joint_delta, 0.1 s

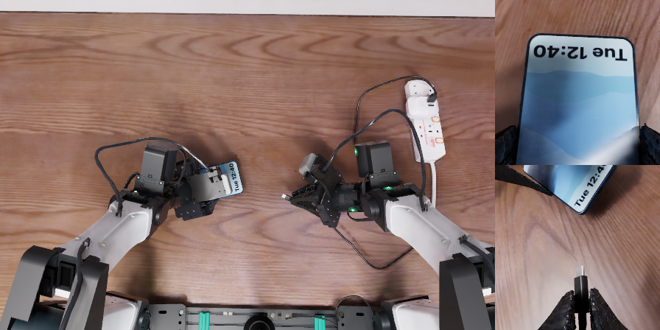R joints 12 86 34 -13 -50 -34, 245 -71 81, 11 79 -60, 86 -38 -34, 8. L joints -14 85 30 -3 24 59, 285 116 44, 38 -49 -78, -92 -27 -28, 75. Camera 31 29 910, 33 0 -95, 1 -100 0

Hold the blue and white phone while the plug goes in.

R510496493516508523492 L505515562482585631459
